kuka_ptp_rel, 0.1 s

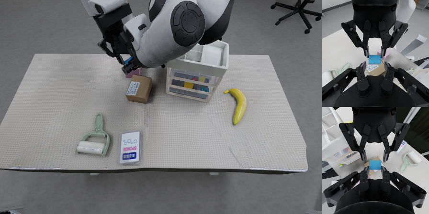R joints 40 -30 -34 -163 -4 157 -79, 415 -151 228, 29 29 -91, 70 -71 0, 39. L joints -16 18 -12 -109 -34 109 79, 445 -119 223, -44 -43 -79, -70 71 1, 58. Camera 841 -27 659, -45 0 -89, 0 100 0

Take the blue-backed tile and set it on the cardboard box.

R: PTP_REL {A1 -0.05, A2 0.00, A3 0.00, A4 0.00, A5 0.00, A6 0.00, A7 0.00}
R: GRIP(0.3)
L: PTP_REL {A1 0.02, A2 0.04, A3 -0.02, A4 0.08, A5 0.02, A6 -0.02, A7 -0.04}
L: GRIP(58.0)
